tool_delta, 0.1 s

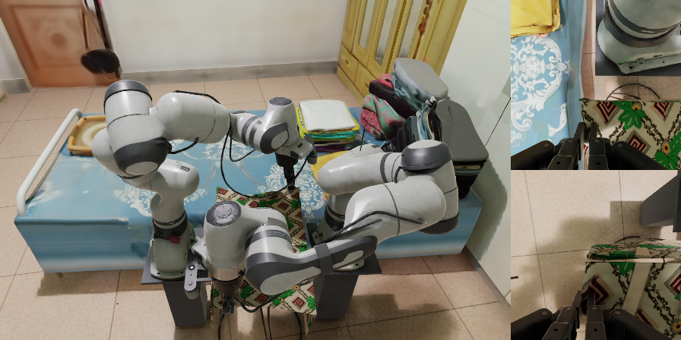R -70 854 467, -4 100 1, -6 -1 100, 9. L 128 850 920, 16 99 0, 5 -1 -100, 10. Camera 1070, 0 65 76, 100 0 0

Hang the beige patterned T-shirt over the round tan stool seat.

R499499527501499500491 L498501528500500500490
